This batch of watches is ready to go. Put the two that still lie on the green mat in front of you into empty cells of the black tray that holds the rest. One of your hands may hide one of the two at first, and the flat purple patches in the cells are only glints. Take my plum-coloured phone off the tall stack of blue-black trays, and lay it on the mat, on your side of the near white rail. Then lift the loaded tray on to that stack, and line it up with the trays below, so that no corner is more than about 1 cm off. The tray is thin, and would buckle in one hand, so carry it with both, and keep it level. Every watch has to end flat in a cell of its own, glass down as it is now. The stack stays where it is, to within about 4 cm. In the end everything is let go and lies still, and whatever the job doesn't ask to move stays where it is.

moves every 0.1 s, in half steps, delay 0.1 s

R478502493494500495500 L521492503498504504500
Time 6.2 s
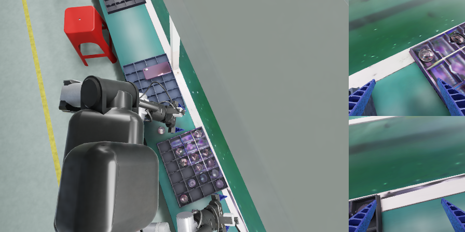C576 R570732194580558516517503402104e448695178 L517733303580560493489503401103e402669314

R455502487488500489500 L543482502496510508500
R435508486485500488492e413478482 L561468512496512508500
R429506485483500485492e409470477 L562466521496510512500
R425508486480498485500 L563464525496510512500
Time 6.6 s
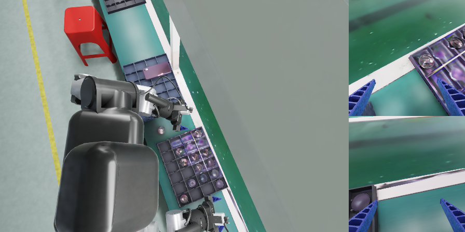C576 R561732191585552510516492402099e438692178 L525730305574566486483498401103e409673323

R449508493490500492500 L543472517497508507500
R453506491490500492495 L510482539501500512500
R444500485484498484495e434462499 L486486558501494519500
R426512483483498485500e424452508 L488478571503492519500
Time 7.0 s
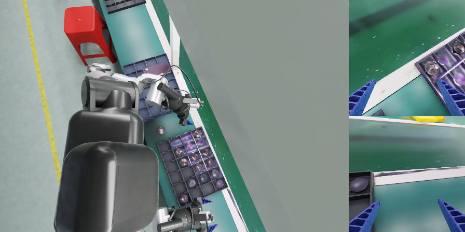C576 R549732187590543504515478404092e423685179 L529726313565574483482493402103e421674337

R449512493488498493500 L493486543501494512500
R457510490493494493494 L486488543502494511500
R455504487493486486494 L469492555501490516500
R439516478489486488500 L464490568504488517500
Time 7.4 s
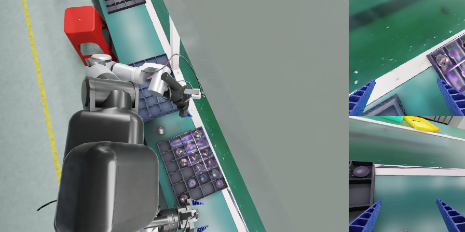C576 R539733186593535507518470406087e413679178 L525723323558581487488492401103e423669344

R461512485493492493500 L476494543502492511500
R474510491498488494495 L474494544503492512500
R478506493500480490495 L464492554502490518500
R473512485499478491500 L459490564504488517500
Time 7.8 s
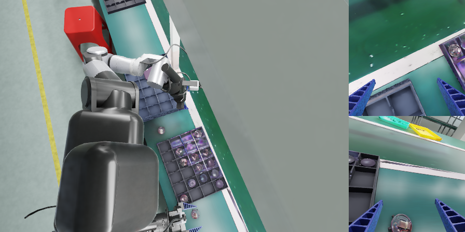C576 R532734184595528516525466409082e410674173 L519721332550586491495493400103e422663348

R483508490498486494500 L473494542502492511500
R493506493501486494500 L470494542503492512500
R495504496504480492500 L462490550506490515500
R493508493503478493500 L454486560506488515500
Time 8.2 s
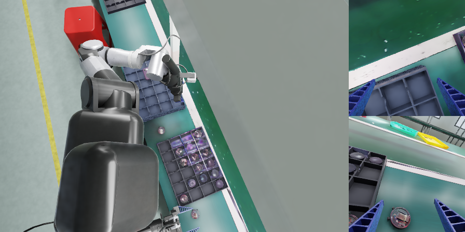C576 R529735183594524526533465412082e411672165 L513720340543590496501495400103e421658351

R494506495501486497500 L470490537502492511500
R498506497503484498494 L468490539505494511500
R500504500505478497494 L457486544505492514500
R501506494504476495500 L449482554507490517500
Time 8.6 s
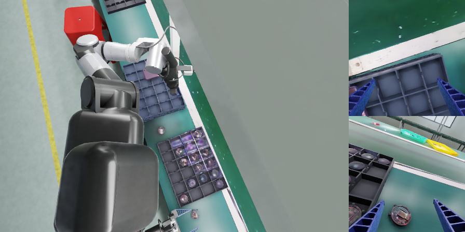C576 R528736182589520541545466418077e417671155 L504717350533594501508498400103e419652352

R499504498503486498500 L466488535505494511500
R501508497502486499500 L465484531506494508500
R498506501504478499500 L451480535506492513500
R501506494502476499500 L448478540507492514500
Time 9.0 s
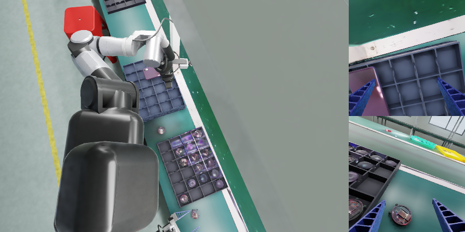C576 R528736181584517551554468422076e423671148 L496715357526597506512503401103e417648353

R501506497500484500500 L464484529507496510500
R500506500499488503495 L470486523506496508500
R499504503499486503495 L470486520504496507500
R500502500498488501500 L475488520504496507500
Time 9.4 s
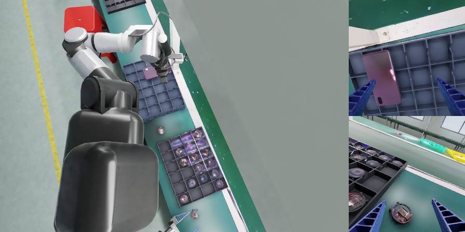C576 R528737181577518562564468430072e430670142 L488711363518598511516509402103e415644352

R500504500500490500500 L477490516502496506500e494476502
R500504500501492502500 L482492512502498506500e494476502
R502502499499494503500 L485492513
R498502501498494501500 L488494508502498503500
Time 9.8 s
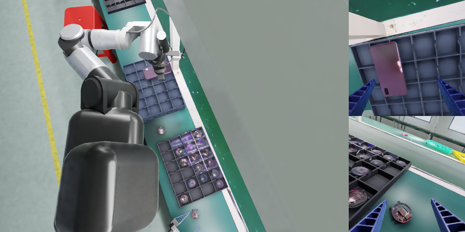C576 R528738181573518565567469433072e434670140 L484709366514598513517510402103e413640352

L488496508
R500502500500494500500 L490496507501498502500
L490496507502498503500e496482501
R502500499500496500500 L490496507e497480502
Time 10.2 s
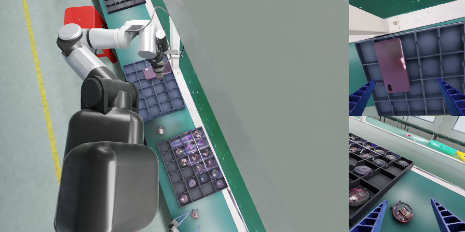C576 R528738181571519568570469436072e435669139 L482708367512598514518512402103e413639352

L493496504
hold
hold
hold
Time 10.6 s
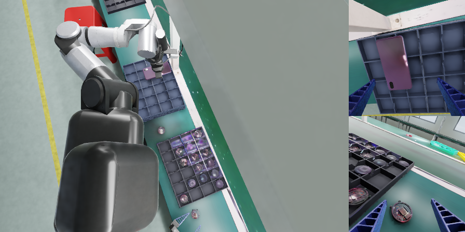C576 R528738181570518569571469436072e438669138 L481708368511598515518513402103e411638351

hold
R501502502498492504500 L494504502499498496500
R501504502496484505500 L488508501500498493500
R504504502493474507500 L478514503500496490500
R503508505490468510500 L475518502500496486500
R507506503488466511500 L472520505499496484500
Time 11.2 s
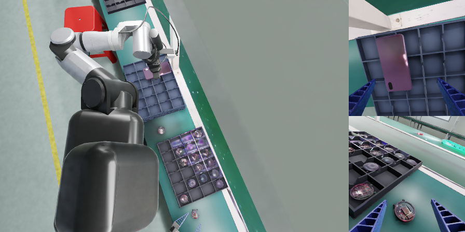C576 R528739181559524577580471448072e444667134 L478710368517597515520511403103e406640346

R505508504487468513500 L473520506499496484500
R504508502484470518494 L475524510499494484500
R505508504482472520494 L478528510499492484500
R508506504479476519495 L485530513500492486500
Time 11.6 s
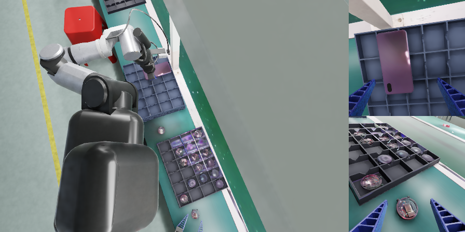C576 R529741182536539585593477471068e458661128 L474714370529595515524508403103e398644333

R505508504477478520500 L490532517498492487500
R505504504479482519500 L499534520497494488500
R505504504481486515500 L506530520497494488500
R503504505486488512500 L508526516498494489500
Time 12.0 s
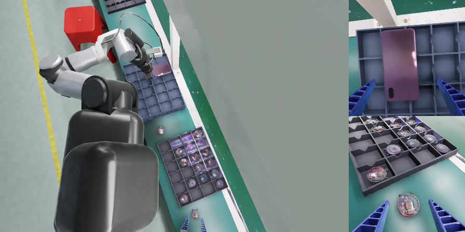C576 R529743182517556581599489487065e469654126 L472720374537592516529505404103e395648327

R502502503492492506500 L504516507499496496500
R501500502493494504500 L506512505499498498500
R500502500492494506500 L509512506498498497500
R504500502492494506500 L508512509
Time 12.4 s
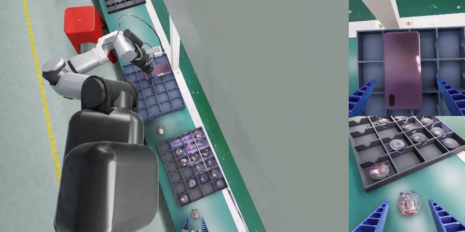C576 R530743182508563577600494494065e474651126 L473724376540590516532503405103e396652326

R502500503493494504500 L507510507
R499500503493496504500 L509510506499498498500
R499502503495496506500 L506510505
R501502502495496503500 L506510505499498496500
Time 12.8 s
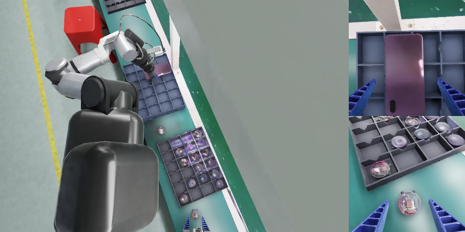C576 R529744183503567574600498497065e477649126 L475726378541590516533501406103e397653327

R504500502497496502500 L506506505
L503504501
hold
hold
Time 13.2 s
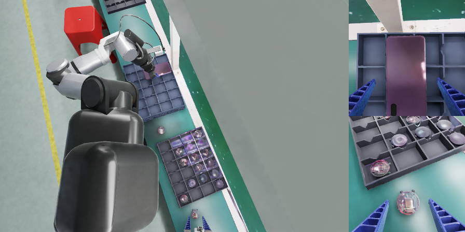C576 R530744183501568573600499499065e479649127 L475726378543589516534501406103e398654327

hold
R498510501 L502512499
R497520499 L503520501
R497526499 L501524502
R497524499 L500524500
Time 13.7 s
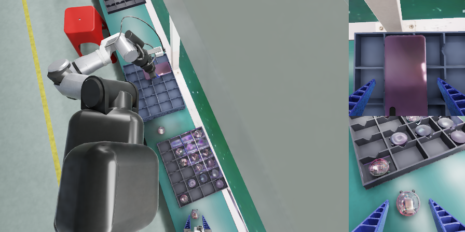C576 R530746183501568573600499499065e479651127 L476729378543589516534501406103e398655327

R497518499 L499518498
R499514498 L499514498
R499510498 L498508501
R497506499 L498506501
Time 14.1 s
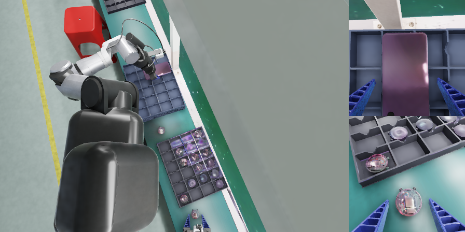C576 R530750183501568573600499499065e480654129 L475732378543589516534501406103e399657326

R497502499500500500465 L500504500500500500460
R500502500500500500465 L500502500500500500460
R500502500500500500478 L500500500501500502472
R500500500500500500490 L500502500500500500488
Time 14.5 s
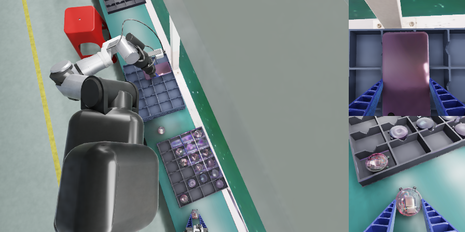C576 R530750183501568573600499499041e480654129 L475733379543589516534501406076e399657326

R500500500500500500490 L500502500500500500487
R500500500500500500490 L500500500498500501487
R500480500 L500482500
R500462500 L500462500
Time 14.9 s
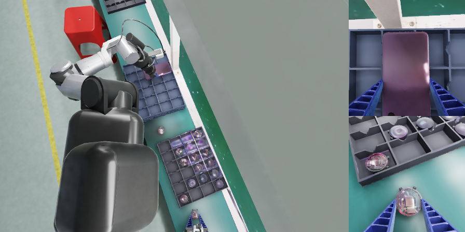C576 R529750183501568573600500499041e479653128 L475732378542589515534500406076e399657326

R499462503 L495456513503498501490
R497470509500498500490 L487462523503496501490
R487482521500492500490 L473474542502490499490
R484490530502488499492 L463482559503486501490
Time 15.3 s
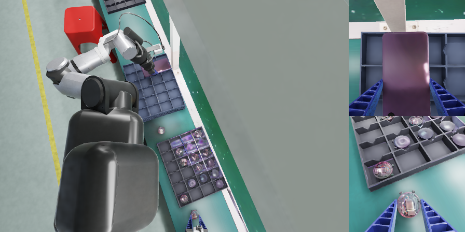C576 R528743184500568573600500501035e479649126 L474725381542589516536500407076e398653328

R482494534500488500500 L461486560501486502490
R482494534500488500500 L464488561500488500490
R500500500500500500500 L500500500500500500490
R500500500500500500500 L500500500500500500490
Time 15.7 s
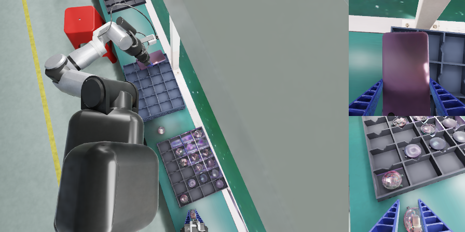C576 R525742190494568573600500508031e480648126 L467724391540589520544501410076e398651329

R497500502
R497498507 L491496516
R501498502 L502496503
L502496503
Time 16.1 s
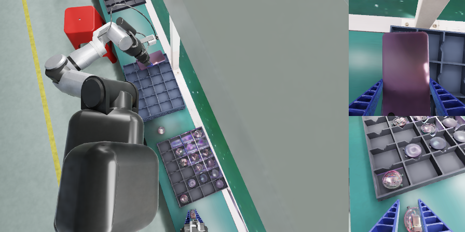C576 R525742190494568573600500508031e480648126 L467724391541589519544500410076e398652329

hold
hold
hold
R504502495500500500533 L488496518500496500490
R504504492500500500533 L475492538500490500490
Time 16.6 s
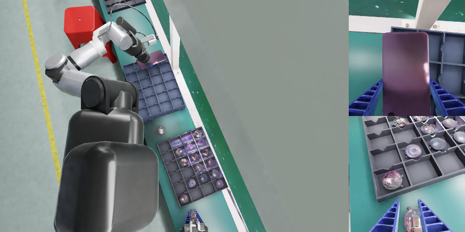C576 R525742189494568573600500508043e480648126 L467723392541589520544500410076e398651330

R505504489500500500521 L463496556501486502490
R508504490500500500505 L461500560501486502490
R508504490 L459502561500484500490
R508504490 L461516560502484499490
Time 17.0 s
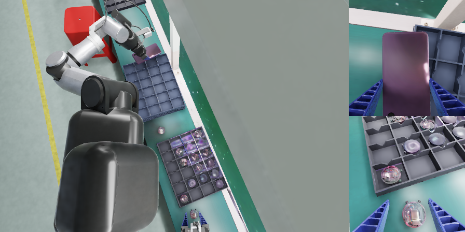C576 R526743187494568573600500509064e480649127 L460723402538589523552501414076e400651333

R507504488 L463528559502486499490
R508504490 L465534555500486500490
R508504490502498499500 L469542550500486500490
R509504489 L472550544500488500490
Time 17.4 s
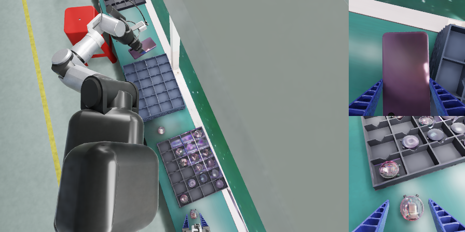C576 R527744185493568573600500509064e481650127 L452728414536589528560501420076e403653337

R508504487 L470556542498490501490
R505502494 L482534524500494500490
R503504501 L487536521499492498490
R502506503 L482552527500492500490
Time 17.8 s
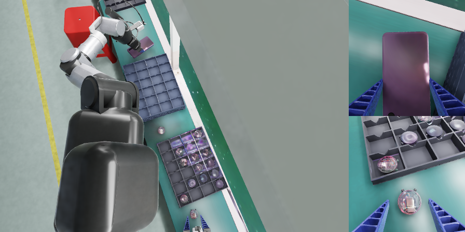C576 R528745183493568573600500509064e481651128 L448736421534589531565502424076e408657340

R501508502 L477566530498490501490
R498506501 L486540519
R498510501 L496524505
R498514501 L500520500
